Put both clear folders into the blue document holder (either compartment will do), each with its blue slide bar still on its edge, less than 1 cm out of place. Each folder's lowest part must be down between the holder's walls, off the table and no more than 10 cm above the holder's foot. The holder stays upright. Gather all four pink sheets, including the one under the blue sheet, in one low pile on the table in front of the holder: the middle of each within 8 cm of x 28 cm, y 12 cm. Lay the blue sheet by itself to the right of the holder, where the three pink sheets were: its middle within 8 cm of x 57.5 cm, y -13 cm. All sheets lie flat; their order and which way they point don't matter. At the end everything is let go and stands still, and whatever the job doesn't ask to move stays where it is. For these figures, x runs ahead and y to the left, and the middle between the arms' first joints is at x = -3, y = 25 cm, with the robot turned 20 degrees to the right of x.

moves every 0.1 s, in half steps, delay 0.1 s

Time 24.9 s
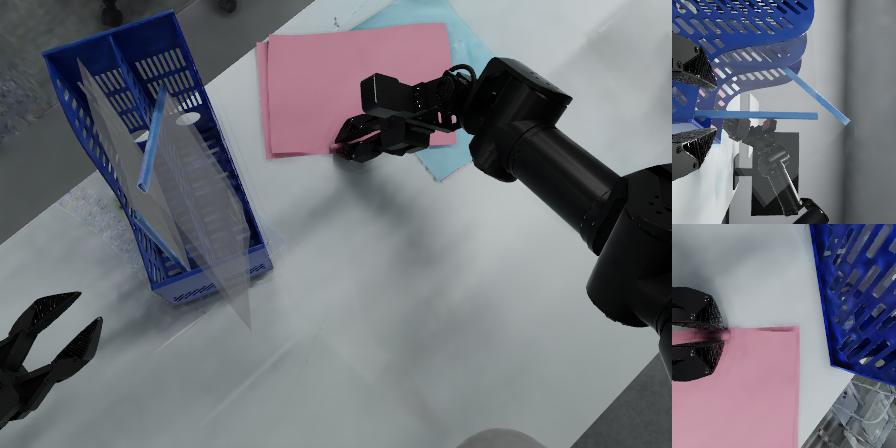C572 R503750366435576508497487599010e577659291 L423709295573483566567500426040e421675202

R506472446
R511474426
R524474407
R535482385
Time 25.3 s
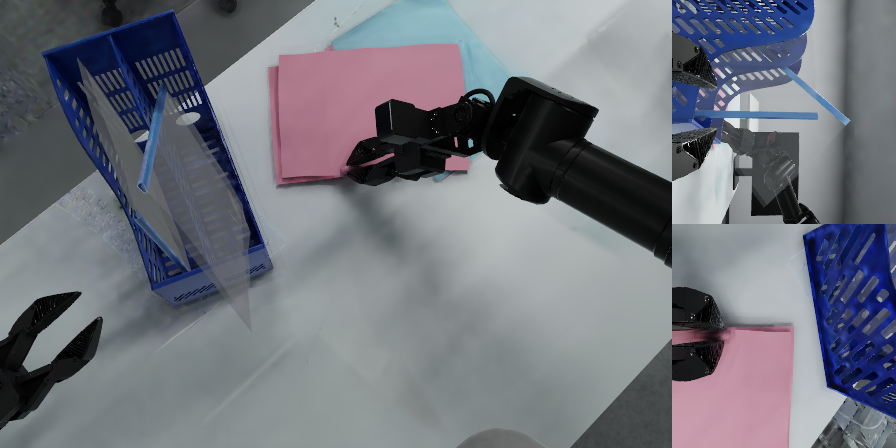C572 R507745352435575508496486599009e599658287 L423709295573483566567500426040e421675202

R533492378
R531492380500496502492
R532494382e574486447
R533496380500496500492e567486447
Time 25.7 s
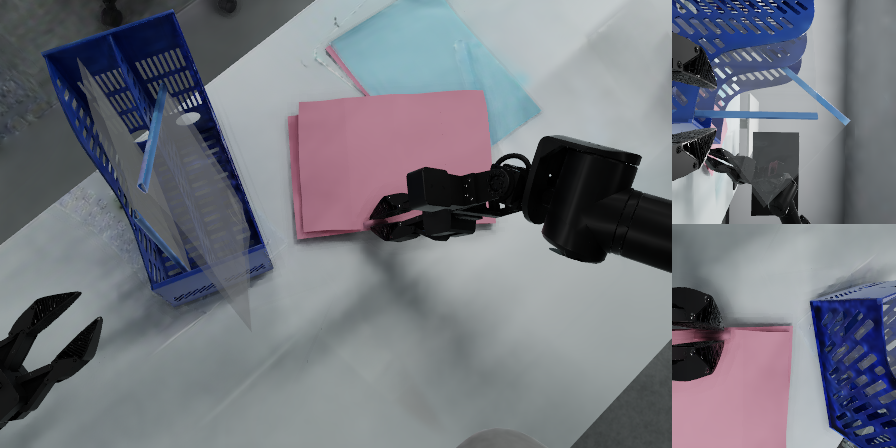C572 R514744332435575508495486599009e617655279 L423709295573483566567500426040e421675202

R529496379500494502492
R528494381
R525496378500496502492
R522496374
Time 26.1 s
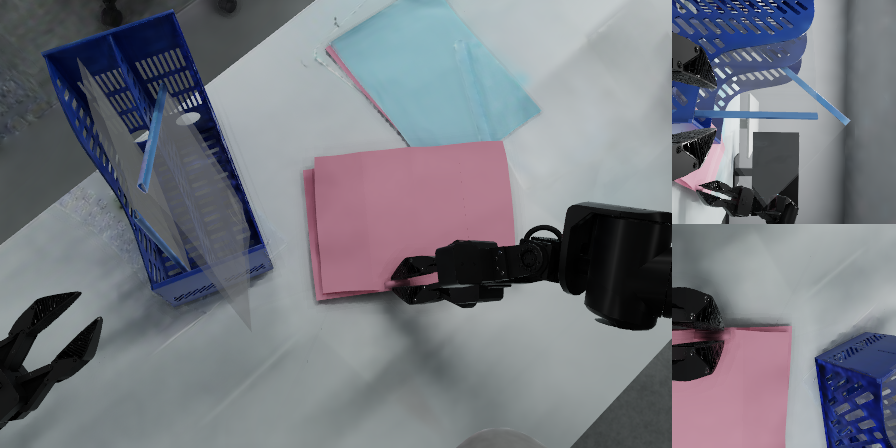C572 R522744305434575507493485599009e631650268 L423709295573483566567500426040e421675202

R516496374498494500492
R509496374498492500492
R495496375498492501492
R484496376498492501492
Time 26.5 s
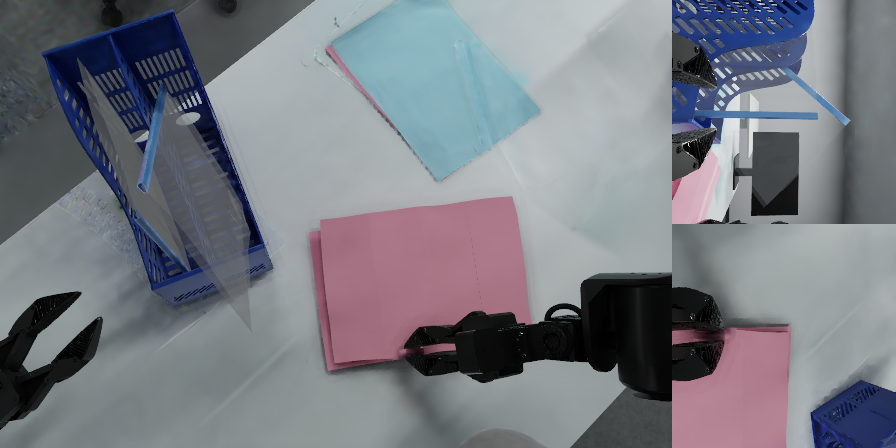C572 R525744283435575504490485598009e637645263 L423709295573483566567500426040e421675202

R450494388498492501492e490548475
R422494402500492502492e469578476
R392488431499494506492
R381492455499494506492
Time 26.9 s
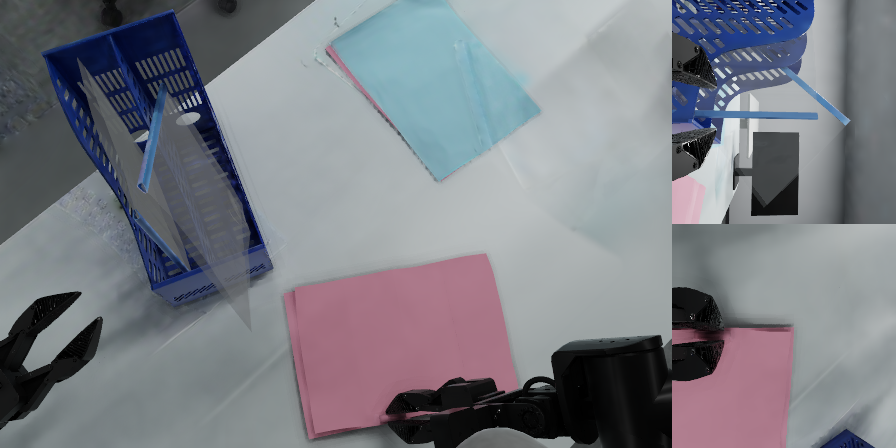C572 R515745259436577500483486598009e632656259 L423709295573483566567500426040e421675202

R385500483501496504492
R400514495
R429516503
R456514503e463530493
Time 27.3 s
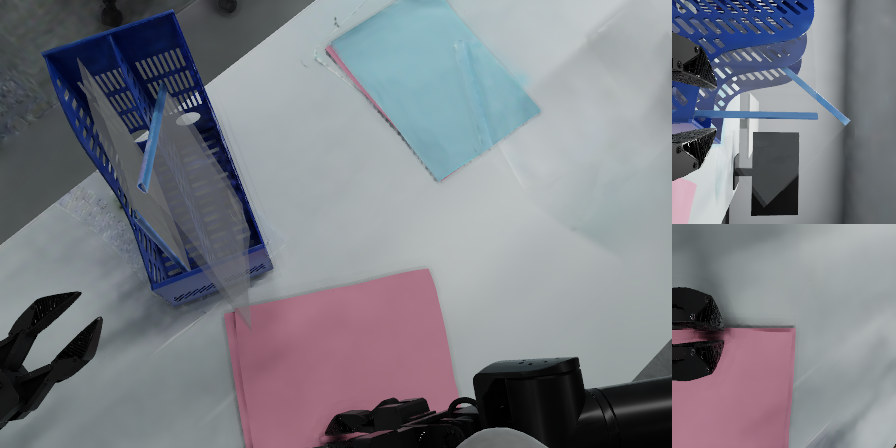C572 R496747254435576498482487597009e618672258 L423709295573483566567500426040e421675202

R482508506e485514492
R493500502
R497498503
R497496503
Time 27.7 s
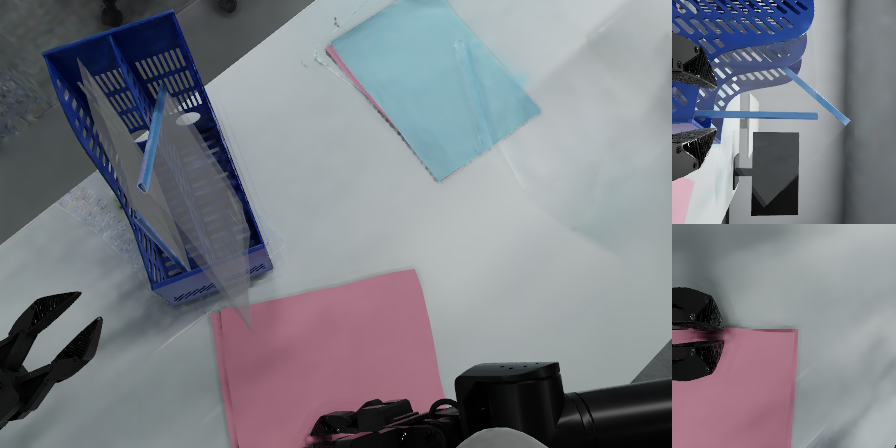C572 R491749254435576498481486597009e614675257 L423709295573483566567500426040e421675202

R495496503
R495496503
R497496503
hold
hold
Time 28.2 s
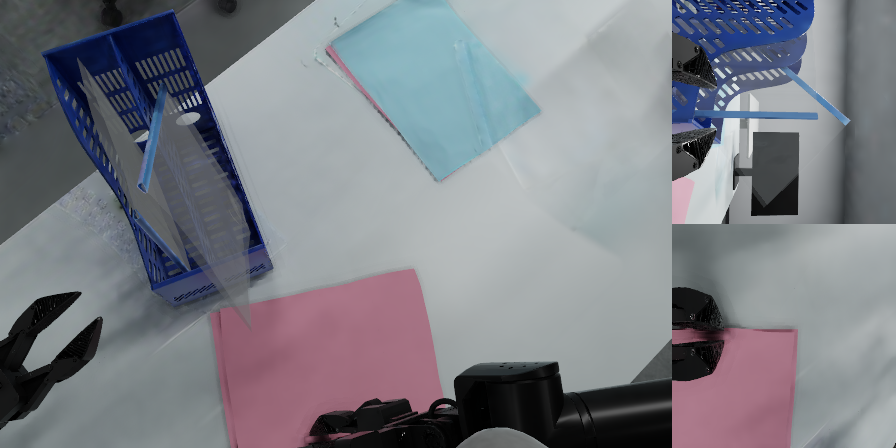C572 R491749254434575498481486597009e613676257 L423709295573483566567500426040e421675202

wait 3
R500500500500500500522
R500502500500500500522
R500502500500500500518
R500500500500500500507
